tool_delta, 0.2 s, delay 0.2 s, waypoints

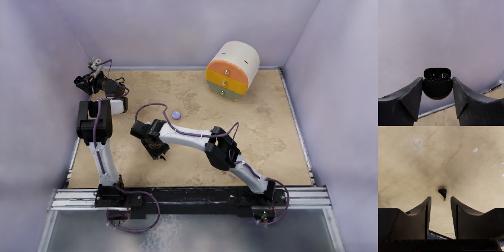R -137 911 359, -15 97 18, 78 0 63, 34. L -480 716 633, -93 -19 30, 29 9 95, 49. Camera 950, 0 87 49, 100 0 0

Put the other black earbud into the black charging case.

R496503518500499499501 L498500500499500500457
